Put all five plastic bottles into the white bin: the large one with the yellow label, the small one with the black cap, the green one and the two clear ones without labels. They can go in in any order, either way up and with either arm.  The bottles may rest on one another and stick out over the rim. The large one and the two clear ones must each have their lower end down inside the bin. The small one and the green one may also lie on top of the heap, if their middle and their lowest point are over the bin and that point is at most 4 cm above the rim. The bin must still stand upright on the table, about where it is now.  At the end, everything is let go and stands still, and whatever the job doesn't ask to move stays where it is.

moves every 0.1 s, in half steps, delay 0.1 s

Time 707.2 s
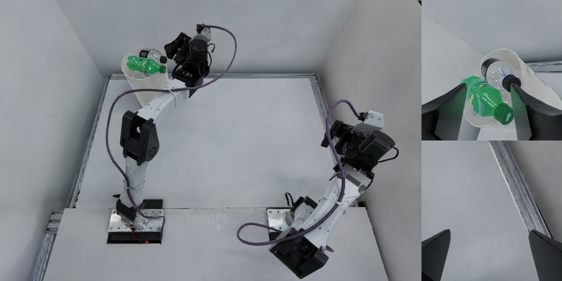C561 R612670354525539589596505471087 L460646435450504586564569534051

L497494497
L499494497
L499494497
L499494497
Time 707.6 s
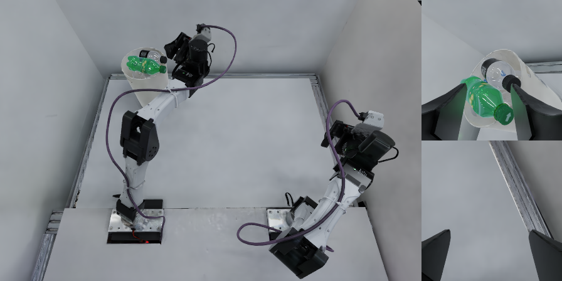C561 R612670354525539589596505471087 L460646435450504586564569534051

L499494497
L497494497
L499494497
L499496497
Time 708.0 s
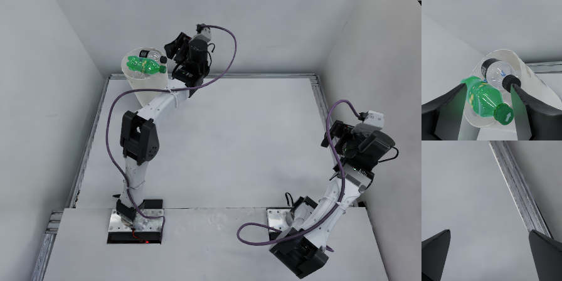C561 R612670354525539589596505471087 L460646435450504586564569534051

L499496497
L498496499
L498496499
L499496497
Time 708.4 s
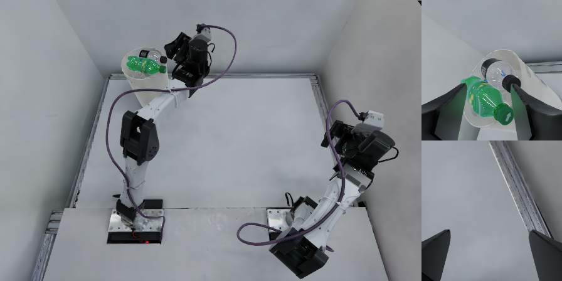C561 R612670354525539589596505471087 L460646435450504586564569534051

L499496497
L499496497
L498496499
done
